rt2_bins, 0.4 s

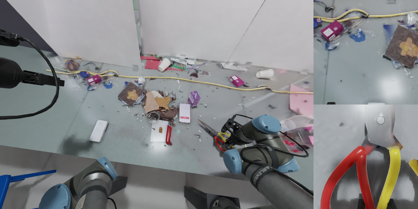R 345 -393 43, 0 -1 -100, 78 -62 0, 24. L 374 407 439, 51 2 -86, -1 -100 -3, 88. Camera 150 0 764, 49 6 -87, 13 -99 0

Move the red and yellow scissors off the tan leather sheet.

0 128 127 116 131 128 130 255 128 128 128 128 128 128 0
